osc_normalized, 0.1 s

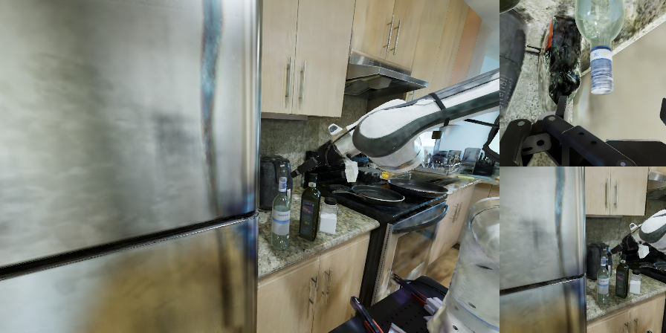R 405 240 334, 67 40 -63, -51 86 1, 88. Camera -58 617 484, 91 -37 -21, -38 -93 0

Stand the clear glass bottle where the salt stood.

[0.000, 0.000, 0.000, 0.000, 0.000, 0.000, -1.00]
